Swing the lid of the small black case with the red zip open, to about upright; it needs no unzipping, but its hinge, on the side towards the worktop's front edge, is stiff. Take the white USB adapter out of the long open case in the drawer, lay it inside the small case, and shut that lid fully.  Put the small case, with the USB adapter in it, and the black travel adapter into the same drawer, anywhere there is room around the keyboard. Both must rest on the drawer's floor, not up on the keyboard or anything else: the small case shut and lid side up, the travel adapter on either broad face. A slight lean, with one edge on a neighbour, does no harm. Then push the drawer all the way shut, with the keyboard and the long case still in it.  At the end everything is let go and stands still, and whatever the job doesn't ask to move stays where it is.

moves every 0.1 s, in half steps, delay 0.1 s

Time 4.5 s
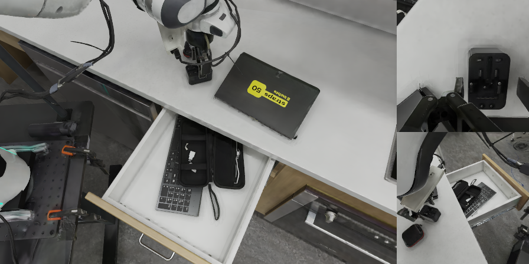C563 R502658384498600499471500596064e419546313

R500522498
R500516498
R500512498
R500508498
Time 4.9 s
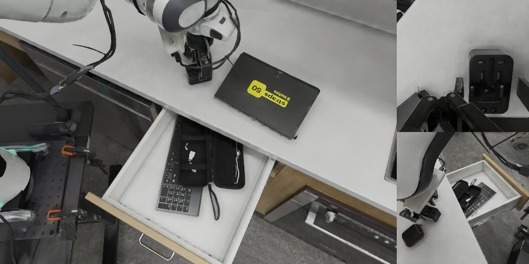C563 R502660384498600500471500596064e420547312

R500508498
R499506496
R497502495
R497496495
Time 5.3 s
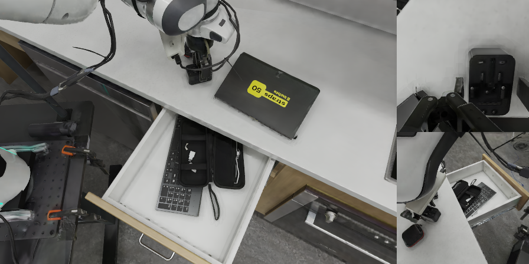C563 R502662384499600500471499596064e420547313

R497492495
R497492495
R497494497
hold
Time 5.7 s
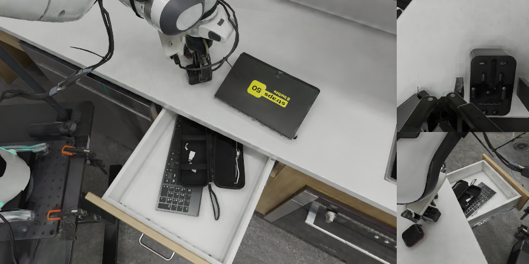C563 R502661384500600500470500596064e419546313

hold
hold
hold
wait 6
R502502502502500502460
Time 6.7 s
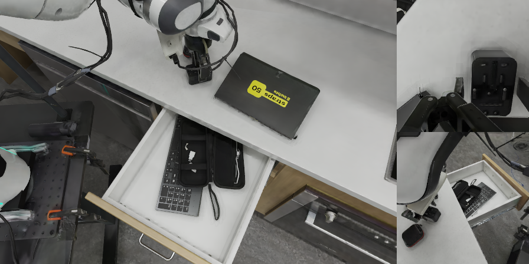C563 R502661383500600499470501596064e419545313

R501502504502500502460
R502502502502500502460
R502502502502500500460
R502502502502500500460
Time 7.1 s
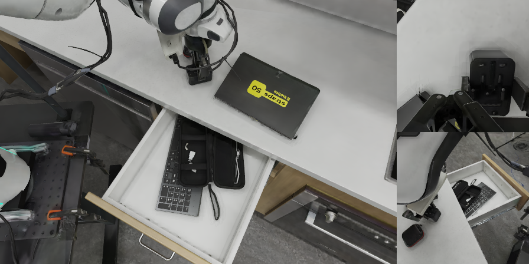C563 R502661384500600499471501596050e419545313

R502502502502500500460
R502502502502500500460
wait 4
R497474493
R493448486
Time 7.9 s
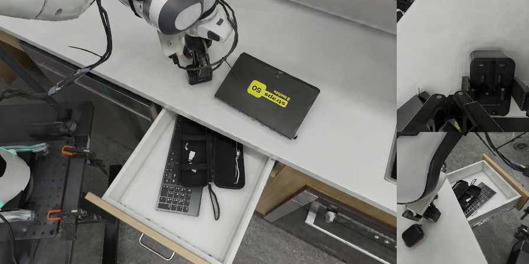C563 R502661384500600500471500596050e419545313

R480442459500506500490
R466440431498512500490
R455448416494516499490
R441462405492518498490
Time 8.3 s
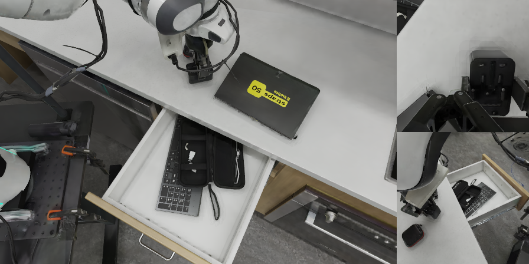C563 R502657380499600503476497597050e416543311

R435472402492520498490
R432480399493522496490
R444482420493516496490
R442484420493518496490
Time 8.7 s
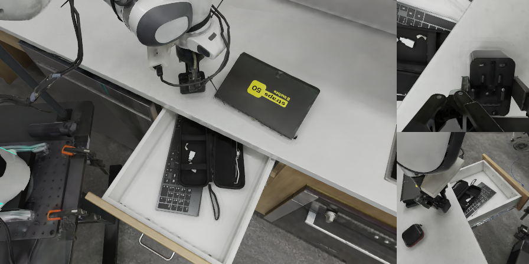C563 R495655367498600503487497599050e407535307

R440484417493520496490
R436484408493522496490
R449482423493516494490
R448482421493516494490
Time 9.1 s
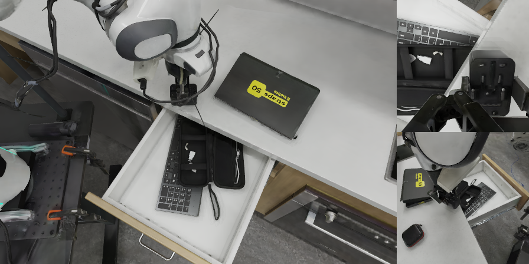C563 R490655358497600503496497600050e401531306

R444484418493518494490
R439488407493520496490
R449488423493514496490
R448492421491516496490
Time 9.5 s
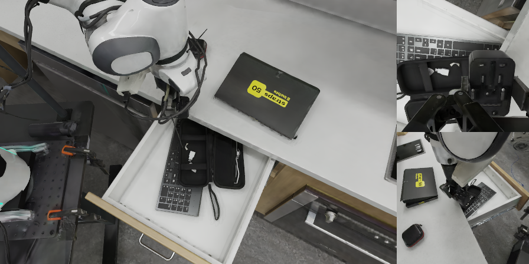C563 R485656348498600504506497600050e393527307

R446498419493518496490
R442504410493520496490
R453500424493514496490
R452506422491514496490
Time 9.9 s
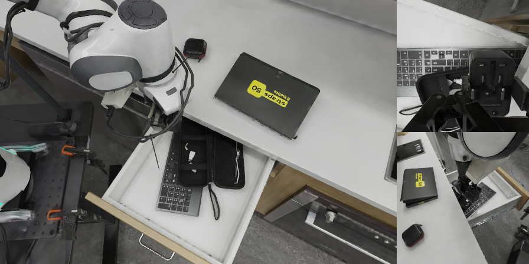C563 R479657338498600503516497599050e387525308

R450512421493516496490
R445518414493518496490
R454512429493514496490
R454516429493514496490
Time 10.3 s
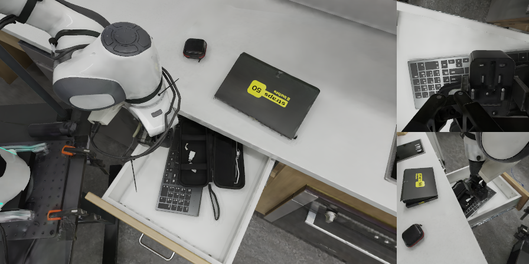C563 R474661329498600503525498597050e383524309

R454522429493514496490
R450530421495518497490
R458522438495514497490
R458528438494516499490
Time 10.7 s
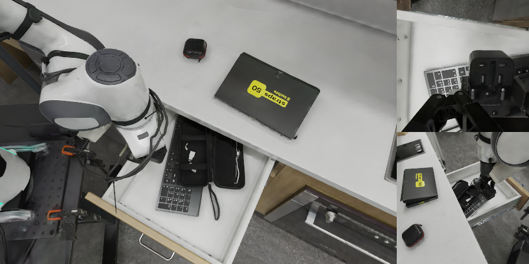C563 R468667320499600503533498594050e382523308

R458534440494516499490
R455546433494520499490
R464536447494516499490
R469550454494512499490
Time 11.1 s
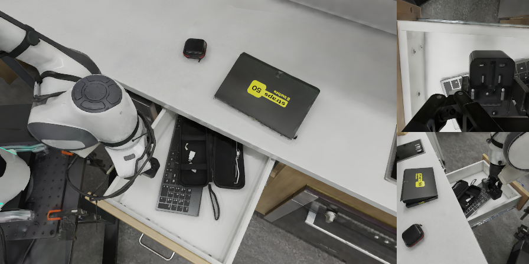C563 R463672312500600502541498591050e383524306

R476562462494508499490
R475578464496508501490
R479564475
R487566485
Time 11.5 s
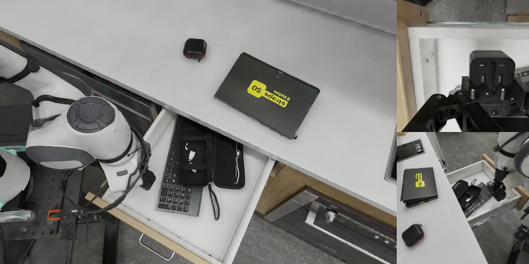C563 R460681306500600500546500589050e389526300

R493562492
R500558498
R504548501
R507542504
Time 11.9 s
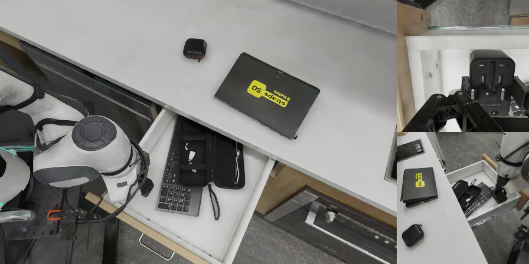C563 R457692304499600502547499588050e398531294

R508534502
R508528500
R506520499
R506516499
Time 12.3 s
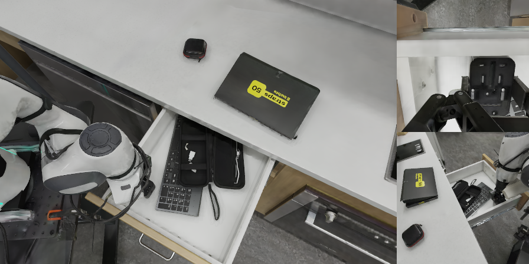C563 R458696304499600502547499588050e404534293

R506514499
R506514499
R506514499
R506512499
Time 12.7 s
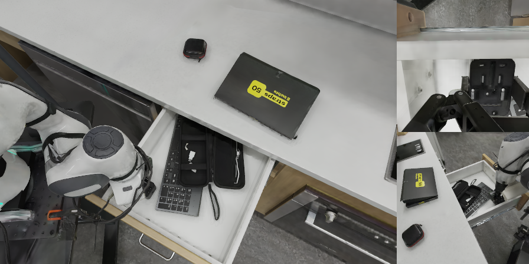C563 R458699304499600502547499588050e407536292

R504508499
R504502499
R504498499
R504498499
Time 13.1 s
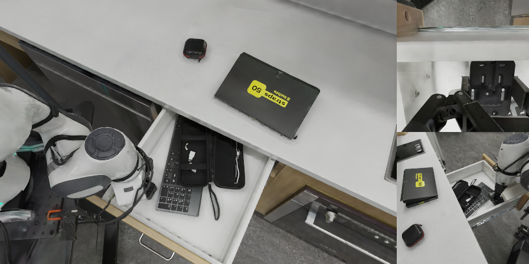C563 R458701304499600502547499588050e408537292

R504498501
R502498500
R502498500
hold
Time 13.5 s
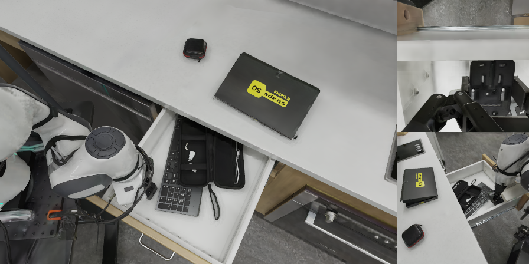C563 R458701304499600501547500588050e408537293

hold
hold
hold
hold
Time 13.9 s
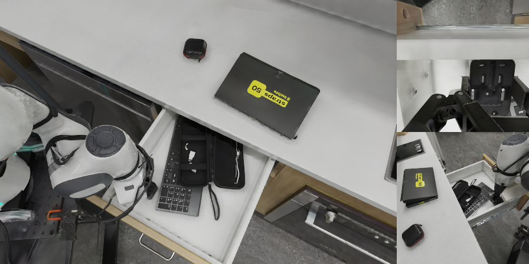C563 R459701304499600500547500588050e409537293

hold
R498498498500498500514
R498498498500498500512
R498498498500500500512
R498498498500500500507
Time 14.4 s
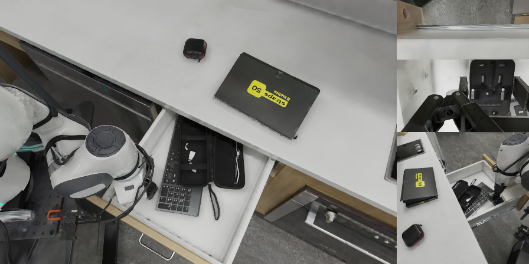C563 R459701304500600500547500588059e409537293

hold
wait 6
R498468500
R498438500
R497396505
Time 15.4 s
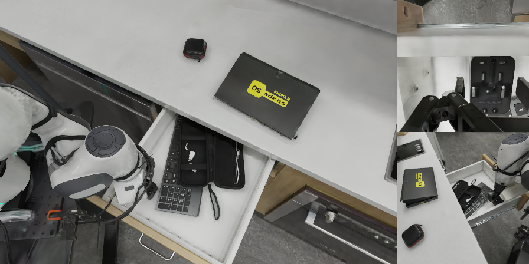C563 R459699304500600501547500588062e406536293

R494364509
R497354534498498500519
R501356553494496501519
R509374582494496501517
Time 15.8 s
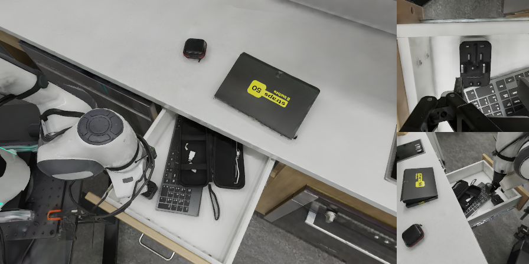C563 R463680308500600502548498588073e390527299

R519390602496496499509
R532404616
R542410624
R543426620
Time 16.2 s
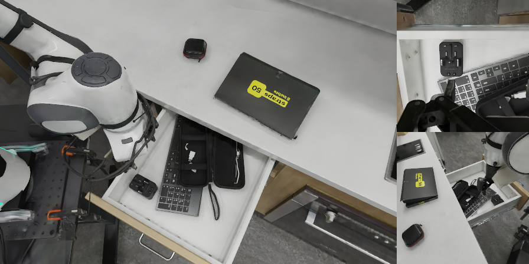C563 R465666320500600499546501589081e379523311

R542440616
R540452609505504503500
R529470584505504503500
R531478585505500503500
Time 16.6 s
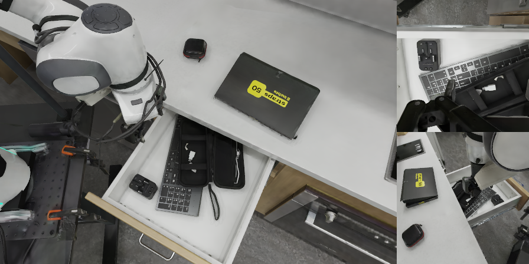C563 R471656335501600498546501589081e376523314

R531484591505496503500
R537484604505492503500
R532490589505494505500
R533494593507492506500
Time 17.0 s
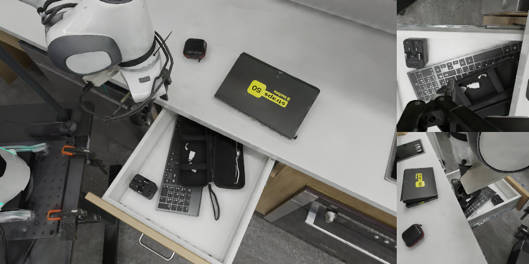C563 R475653345502600497543502590081e379523313

R535496600507492506500
R539498611507490506500
R530500595507492506500
R532504599507492506500
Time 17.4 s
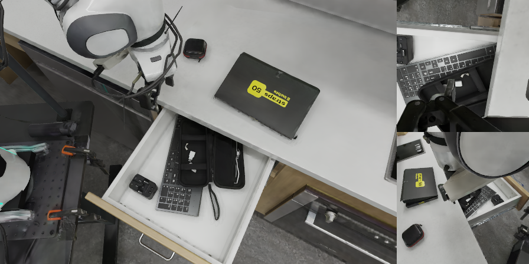C563 R478651354502600497538502592081e385525311

R535506602507490506500
R539508613507490506500
R530508595507492506500
R532512595507492506500
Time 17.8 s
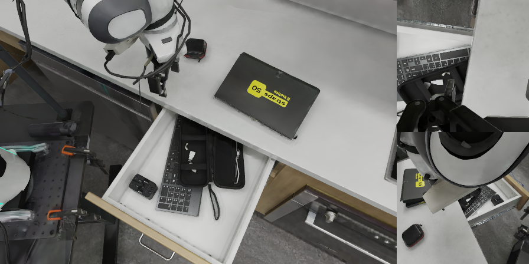C563 R482651365502600497533502594081e393527310

R536512596505492505500
R540512605505490505500
R532512589505494505500
R531514593505494507500
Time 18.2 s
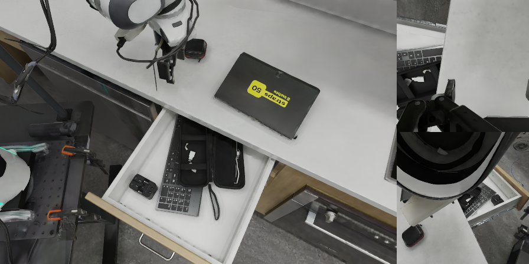C563 R486651376503600498527501596081e401532310

R534516596505492507500
R538516607505490505500
R532516589505492505500
R532518589503492505500
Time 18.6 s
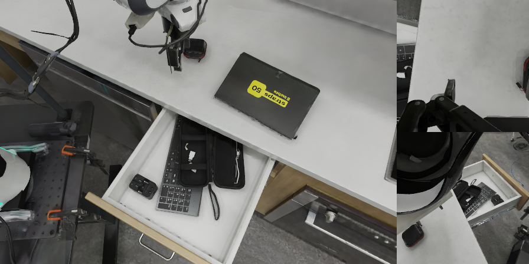C563 R490650387502600499522501598081e409537312

R532518587503494507500
R532518587503494505500
R529518584503494505500
R522520568501496504500
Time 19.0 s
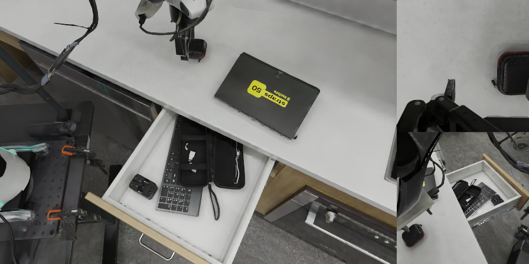C563 R494650397502600499518500598081e415542316

R518520559501498504500
R516518550501498504500
R513518546
R511518543501498504500
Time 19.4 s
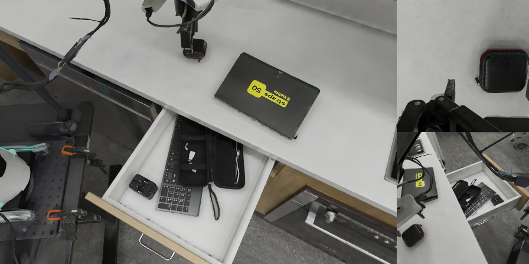C563 R497651403502600499515501599081e419546319

R509518541
R509518541
R508518541501498504500
R506518536
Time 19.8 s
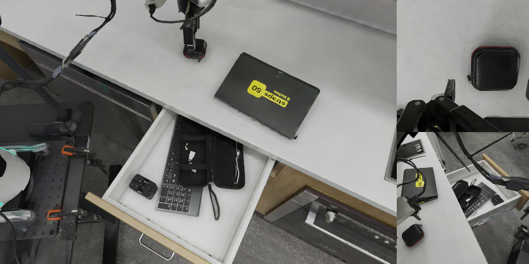C563 R498651406502600499514501599081e420549321

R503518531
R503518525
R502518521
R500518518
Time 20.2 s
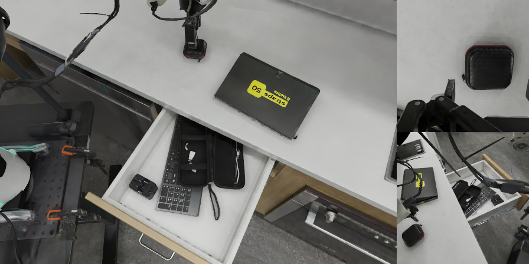C563 R499651408501600499514500599081e421550322

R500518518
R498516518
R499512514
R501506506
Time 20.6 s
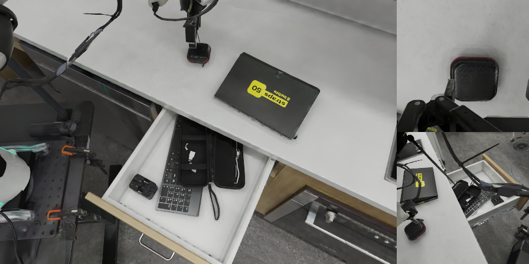C563 R498653410500600500514500599081e422552323

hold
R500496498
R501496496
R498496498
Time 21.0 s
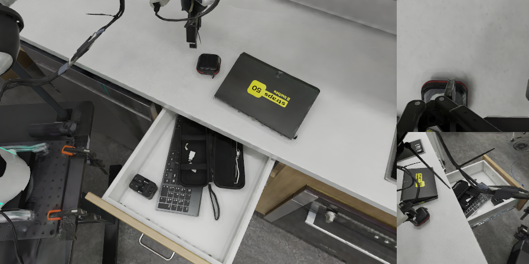C563 R499654410500600500514500599081e423553324

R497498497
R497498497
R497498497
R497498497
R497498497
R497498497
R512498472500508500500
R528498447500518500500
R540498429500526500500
